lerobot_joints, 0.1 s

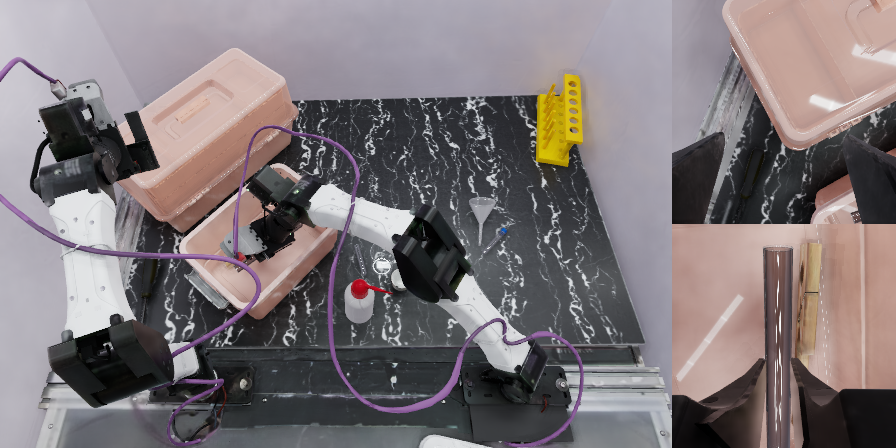R joints 56 140 123 -46 -27 -72, 278 199 60, -16 58 -80, 73 61 31, 18. L joints 20 74 82 -44 0 0, 335 428 297, 76 28 -59, 35 -94 0, 91. Camera -176 11 941, 50 3 -86, 1 -100 -3
{"right_j1.pos": 56.4, "right_j2.pos": 139.7, "right_j3.pos": 123.0, "right_j4.pos": -46.2, "right_j5.pos": -27.1, "right_j6.pos": -72.3, "right_grip.pos": 20, "left_j1.pos": 20.3, "left_j2.pos": 73.5, "left_j3.pos": 81.6, "left_j4.pos": -44.1, "left_j5.pos": 0.1, "left_j6.pos": -0.1, "left_grip.pos": 100}

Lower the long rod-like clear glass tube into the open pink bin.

{"right_j1.pos": 56.5, "right_j2.pos": 140.6, "right_j3.pos": 123.4, "right_j4.pos": -46.5, "right_j5.pos": -27.0, "right_j6.pos": -72.1, "right_grip.pos": 13, "left_j1.pos": 20.3, "left_j2.pos": 73.5, "left_j3.pos": 81.6, "left_j4.pos": -44.1, "left_j5.pos": 0.1, "left_j6.pos": -0.1, "left_grip.pos": 100}
